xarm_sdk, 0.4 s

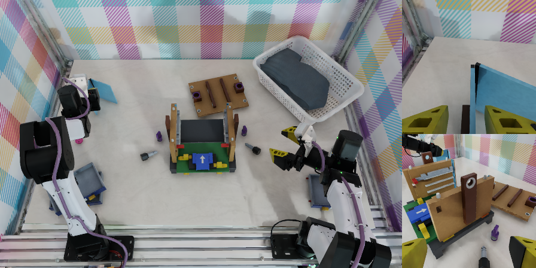R 259 -226 189, 58 79 -21, 80 -59 0, 68. L 523 408 103, 91 11 -39, 12 -99 -1, 30. Camera -159 -6 967, 50 1 -87, -1 -100 -1
right.set_servo_cartesian([259.0, -226.4, 189.4, 179.9, -77.7, 53.7])
right.set_gripper_position(624)
left.set_servo_cartesian([523.4, 407.8, 102.6, -178.9, -66.9, 6.0])
left.set_gripper_position(274)

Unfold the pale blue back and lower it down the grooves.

right.set_servo_cartesian([258.9, -226.2, 189.4, 179.9, -77.7, 53.7])
right.set_gripper_position(636)
left.set_servo_cartesian([530.6, 404.2, 111.6, -180.4, -68.1, 6.4])
left.set_gripper_position(272)
